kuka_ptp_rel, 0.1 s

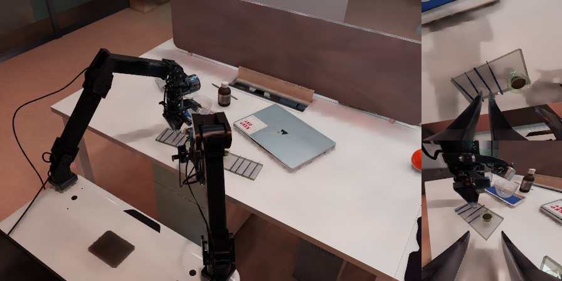R joints 41 117 41 61 -7 -2, 347 30 49, 63 72 -28, 75 -66 0, 55. L joints -23 125 104 -67 -1 -7, 384 133 47, -1 1 -100, -30 -96 0, 13. Camera -508 -617 940, 65 43 -63, 56 -83 0

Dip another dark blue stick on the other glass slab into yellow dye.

R: GRIP(55.8)
L: PTP_REL {A1 0.06, A2 0.07, A3 -0.75, A4 0.87, A5 -0.24, A6 -5.29}
L: GRIP(13.6)
